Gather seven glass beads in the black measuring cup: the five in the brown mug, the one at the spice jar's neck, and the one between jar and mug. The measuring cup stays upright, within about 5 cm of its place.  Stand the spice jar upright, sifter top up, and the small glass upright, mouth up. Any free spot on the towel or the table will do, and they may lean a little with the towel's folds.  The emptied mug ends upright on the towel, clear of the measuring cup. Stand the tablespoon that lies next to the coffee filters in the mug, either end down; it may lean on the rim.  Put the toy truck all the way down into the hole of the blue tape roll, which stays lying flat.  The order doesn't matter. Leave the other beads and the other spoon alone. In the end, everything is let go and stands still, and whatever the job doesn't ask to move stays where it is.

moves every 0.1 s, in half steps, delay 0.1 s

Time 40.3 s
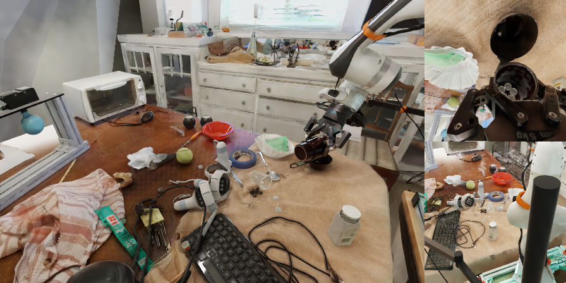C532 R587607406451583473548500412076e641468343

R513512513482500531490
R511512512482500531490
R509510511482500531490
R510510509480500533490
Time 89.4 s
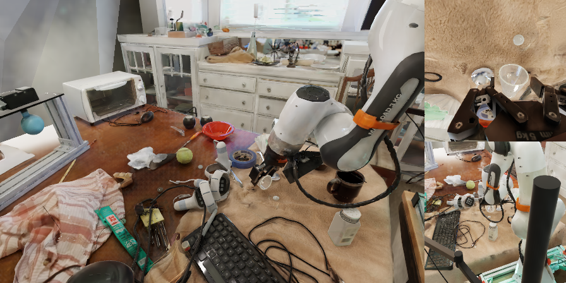C532 R540624387484595525417501444073e609477333

R497500505
R497498505
R497496505
R498498503
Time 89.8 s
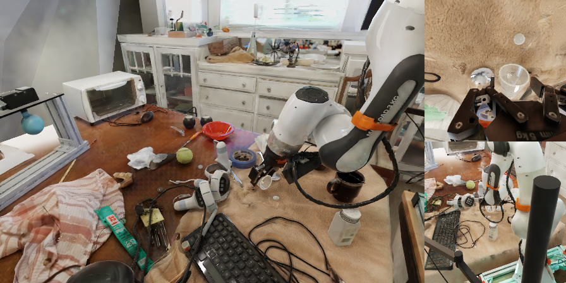C532 R540625388484595525417501444073e608477334

hold
hold
hold
hold
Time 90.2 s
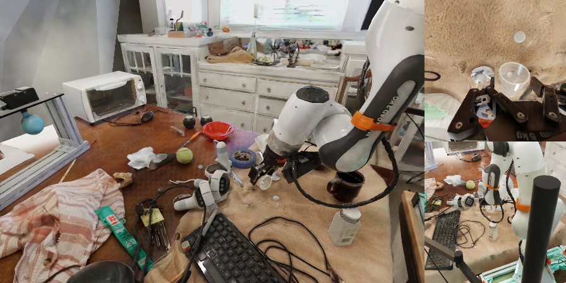C532 R540624388483595526417500444073e608478333

hold
hold
hold
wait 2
R501498498500498500460
